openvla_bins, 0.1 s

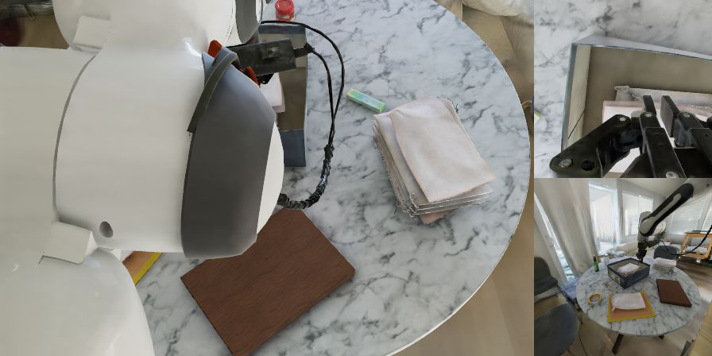R -33 -143 936, 12 52 85, -99 15 5, 14. Camera 869, -9 -55 -83

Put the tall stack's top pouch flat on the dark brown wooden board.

138 127 127 129 129 130 41
